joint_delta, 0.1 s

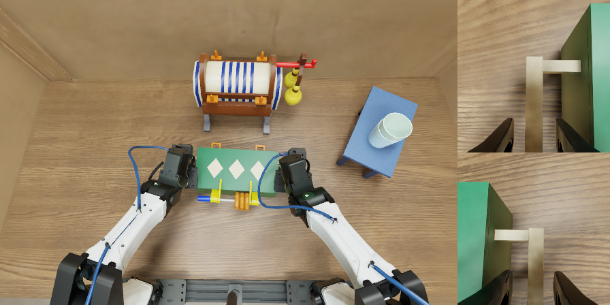R joints 18 89 47 -19 11 19, 352 -166 84, 52 -3 -85, -7 -100 0, 29. L joints -16 92 51 -19 -7 -11, 364 161 74, 48 -2 -87, -6 -100 -1, 30. Camera 148 -5 869, 33 3 -94, 0 -100 -3

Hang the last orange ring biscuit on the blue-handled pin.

R498502483509494496471 L505502496513505503470
